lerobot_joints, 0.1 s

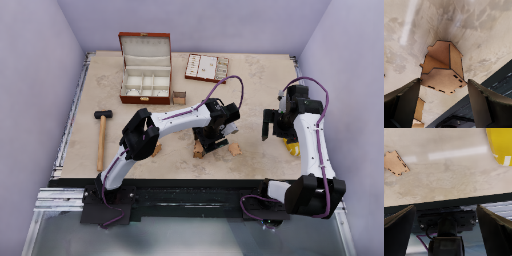R joints -6 68 63 -71 0 0, 198 -324 159, 24 -3 -97, -10 -99 0, 86. L joints -62 127 109 -70 -1 1, 200 -51 70, 4 -2 -100, -89 -46 -2, 67. Camera -193 -7 960, 47 0 -88, 3 -100 2
{"right_j1.pos": -5.9, "right_j2.pos": 67.8, "right_j3.pos": 63.3, "right_j4.pos": -70.7, "right_j5.pos": 0.2, "right_j6.pos": -0.3, "right_grip.pos": 99, "left_j1.pos": -62.1, "left_j2.pos": 126.8, "left_j3.pos": 109.2, "left_j4.pos": -69.8, "left_j5.pos": -1.5, "left_j6.pos": 1.0, "left_grip.pos": 77}

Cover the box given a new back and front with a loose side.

{"right_j1.pos": -5.9, "right_j2.pos": 67.8, "right_j3.pos": 63.3, "right_j4.pos": -70.7, "right_j5.pos": 0.2, "right_j6.pos": -0.3, "right_grip.pos": 99, "left_j1.pos": -62.1, "left_j2.pos": 126.4, "left_j3.pos": 108.9, "left_j4.pos": -69.6, "left_j5.pos": -1.2, "left_j6.pos": 0.5, "left_grip.pos": 95}
